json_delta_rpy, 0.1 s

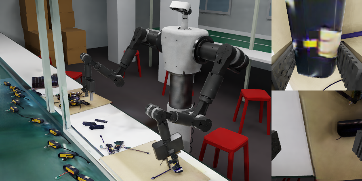R 488 -442 88, 1 -1 -100, -2 -100 0, 80. L 484 482 36, -27 6 -96, 94 -22 -28, 42. Camera 1337 1414 872, -53 -78 -34, -83 56 0

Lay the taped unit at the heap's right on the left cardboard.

{"left": {"position": {"x": -0.3, "y": -0.3, "z": -2.2}, "grip": 0.00}}
